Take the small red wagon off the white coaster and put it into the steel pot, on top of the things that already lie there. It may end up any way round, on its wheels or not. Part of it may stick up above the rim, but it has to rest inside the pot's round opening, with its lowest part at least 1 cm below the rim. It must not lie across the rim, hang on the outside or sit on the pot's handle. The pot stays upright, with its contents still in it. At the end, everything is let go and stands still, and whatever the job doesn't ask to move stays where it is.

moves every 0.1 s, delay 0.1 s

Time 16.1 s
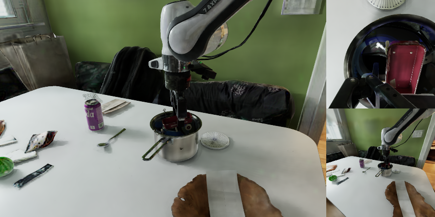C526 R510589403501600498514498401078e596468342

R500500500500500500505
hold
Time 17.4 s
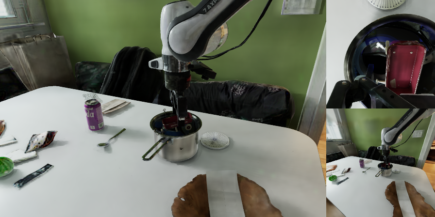C526 R510589403501600498514498401088e596468343

R501469499
R502451498
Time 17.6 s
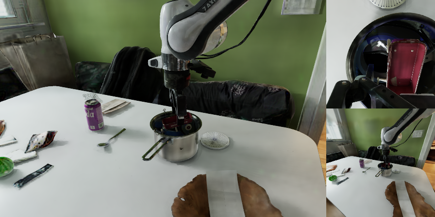C526 R510588404501600498513498401088e596468342

R503438497
R504431496
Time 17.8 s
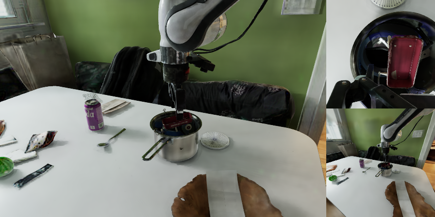C526 R509582404501600499514498401088e597466341

R505430496
R506452495
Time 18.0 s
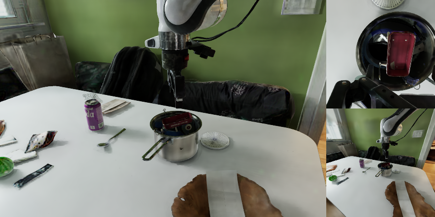C526 R509571405502600499514499401088e599463339

R505473495
R505491494
